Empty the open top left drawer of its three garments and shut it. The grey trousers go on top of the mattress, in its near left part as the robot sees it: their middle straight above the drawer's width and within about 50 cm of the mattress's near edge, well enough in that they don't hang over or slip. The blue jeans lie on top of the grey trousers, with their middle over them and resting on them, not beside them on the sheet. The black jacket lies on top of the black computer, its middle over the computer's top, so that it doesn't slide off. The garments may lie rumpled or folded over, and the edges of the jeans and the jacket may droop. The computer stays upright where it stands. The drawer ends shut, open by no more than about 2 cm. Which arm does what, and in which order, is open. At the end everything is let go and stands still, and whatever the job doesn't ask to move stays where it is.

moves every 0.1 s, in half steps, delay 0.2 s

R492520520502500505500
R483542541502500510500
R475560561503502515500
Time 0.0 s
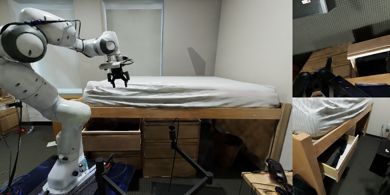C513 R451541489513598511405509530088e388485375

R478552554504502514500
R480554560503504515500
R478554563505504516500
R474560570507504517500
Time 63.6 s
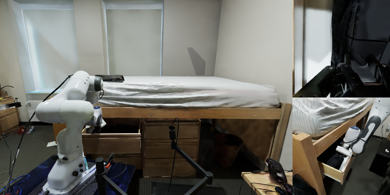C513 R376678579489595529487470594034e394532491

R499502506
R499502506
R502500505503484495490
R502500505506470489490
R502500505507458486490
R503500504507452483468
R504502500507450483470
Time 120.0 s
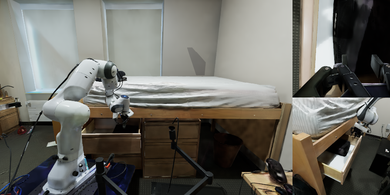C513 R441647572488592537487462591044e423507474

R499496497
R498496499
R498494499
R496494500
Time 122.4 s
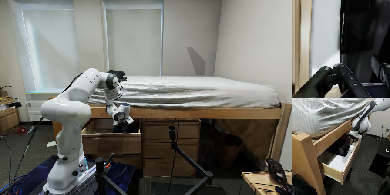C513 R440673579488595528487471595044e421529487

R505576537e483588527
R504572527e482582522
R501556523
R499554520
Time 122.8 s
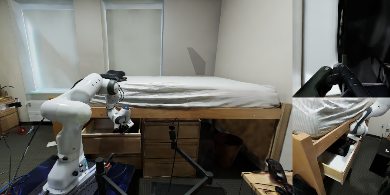C513 R440682582488595527487471595044e421538489

R499552515
R498558512
R498558508
R499562502
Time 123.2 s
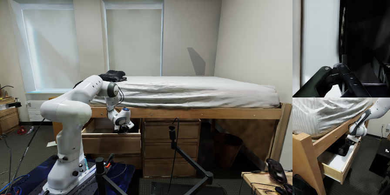C513 R440684584488595528487471595044e421541490

R499566497
R497572492
R497576489
R498578487
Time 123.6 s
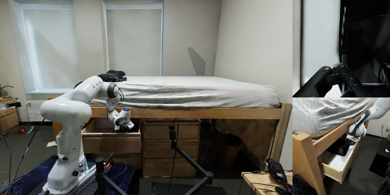C513 R441685585488595529487470595044e421543491

R497576485
R496574486
R497570485
R497568485
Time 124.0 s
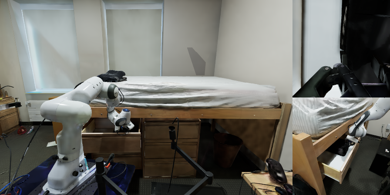C513 R441686585488595529487470595044e421544491

R497568485
R497568485
R497568485
R497568485
R497568485
R496540491
R497512496
R496486503500498500500
R496460507
R496464516504498500500
R495476522506498501500
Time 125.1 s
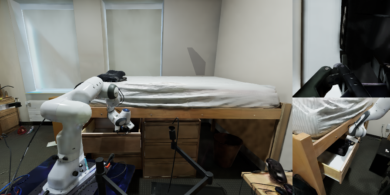C513 R441685586488595529487469594044e421543491

R492506511
R489532499
R492548494
R496556491
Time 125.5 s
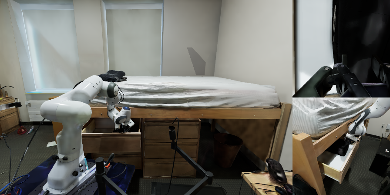C513 R441681588488594531488468594044e421542490

R498554495
R501542503
R499542502
R499544502
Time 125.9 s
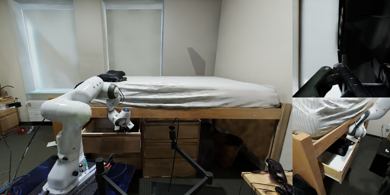C513 R440685586488594531488468594044e421544491

R500548500
R499552497
R499556497
R498558495
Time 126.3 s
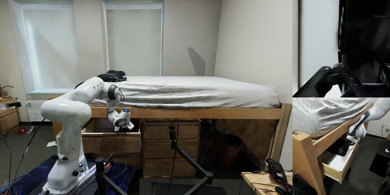C513 R440686586488594531488467594044e422545491

R498556495
R499556493
R499556493
R499556493
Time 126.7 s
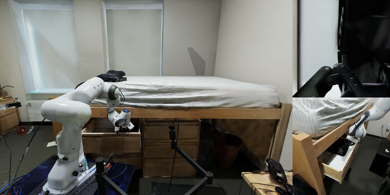C513 R440686586488594532488467593044e422544490

R499556493
R499556493
R499556493
R499556493
R500532496
R499508497503498499500
R499484502
R500462504504498500500
R499464511507498499500
R498474512509498500500
R496488512511498501500
R497498510511498501500
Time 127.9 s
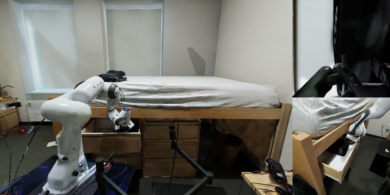C513 R441681589488593534488464593044e423543490

R496502507509498500500
R496504507505498498500
R497506505
R497506505
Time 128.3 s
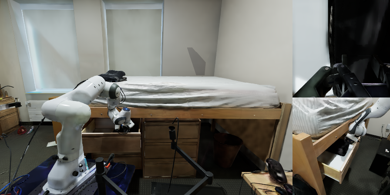C513 R441680590487592537488461592044e424542489

R497506505
R497506505
R497508505
R498508504
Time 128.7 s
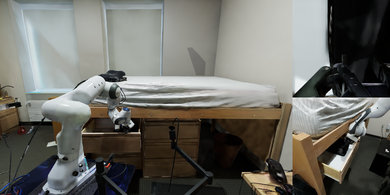C513 R441680590487592537488461591044e424542489

R498508504
R499508502
R501506503
R503502504
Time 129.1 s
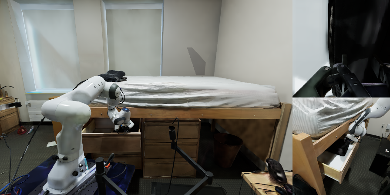C513 R440681590488592538487460591044e424542490

R504500505
R504500505
R504500505
R503500504
hold
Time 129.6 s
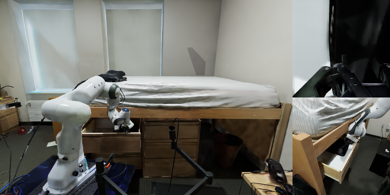C513 R440681590488592538487460591044e424542490

hold
R499516497
R498532495
R499544493
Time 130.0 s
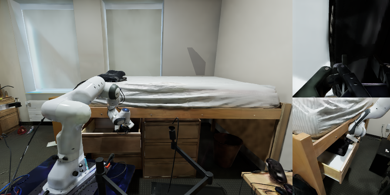C513 R440681590488592538487460591044e424544490

R499548493
R499546493
R498534495
R497534492
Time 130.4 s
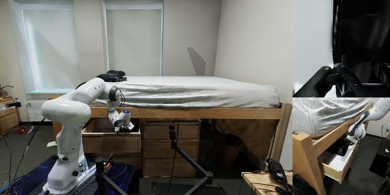C513 R440686590488592538487461591044e424546490

R497538489
R499544486
R498550483
R497556480
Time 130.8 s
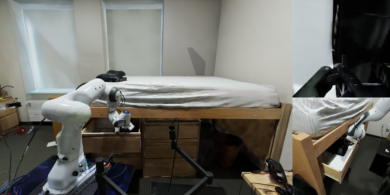C513 R441686591488592538487460591044e424548490

R498562478
R497562476
R498564474
R497564471
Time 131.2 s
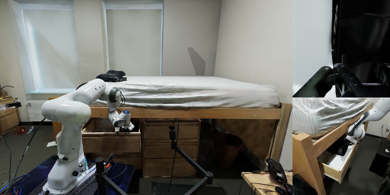C513 R441686591488591539488459591044e424548490

R497564471
R498564470
R498564470
R498564470
R498564470
R498564470498498499460
R498564470498498499460
R498564470498498499460
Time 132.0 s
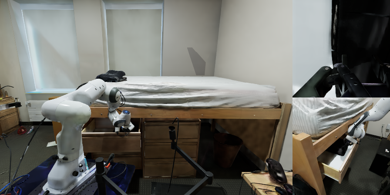C513 R441686592487591539488459591041e424548490

R496564469496498498467
R497564467496496498471
R496564464496496498472
R496564464496496498473
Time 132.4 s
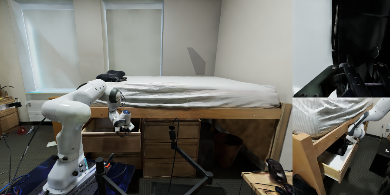C513 R441686592487591540489459590027e424549490

R496564464496496498473
R496564464
R496564464
R496564464
R496564464
R496564464
R496564464
R496564464
R496564464
R496564464
R496564464
R496564464
R496564464
R496564464
R496564464
R496564464
R496564464
R496564464
R496564464
R495546470495496497490
R496526478495496497490
R496508482493496496490
R495490488492496498490
R494480486492496498490
R493470483493498501490
R492462480495500502490
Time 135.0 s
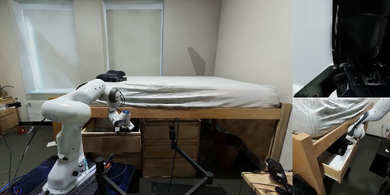C513 R441685593489591539487460591026e423548491

R494454477
R493458478
R493462478
R493468478
